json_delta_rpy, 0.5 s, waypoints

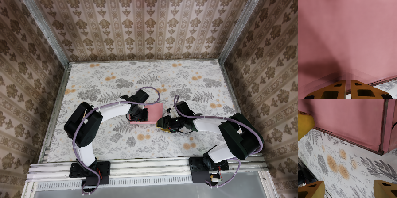R 201 -67 46, 6 76 -65, -7 -65 -76, 46. L 259 23 42, 7 -33 -94, -11 -94 32, 0. Camera -146 25 935, 52 -3 -86, -5 -100 1

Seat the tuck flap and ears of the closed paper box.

{"right": {"position": {"x": -7.5, "y": -3.4, "z": 6.5}, "rotation": {"roll": -0.3, "pitch": 0.0, "yaw": 0.1}}, "left": {"position": {"x": 39.8, "y": -0.9, "z": 14.7}, "rotation": {"roll": -1.0, "pitch": 3.1, "yaw": -0.2}}}
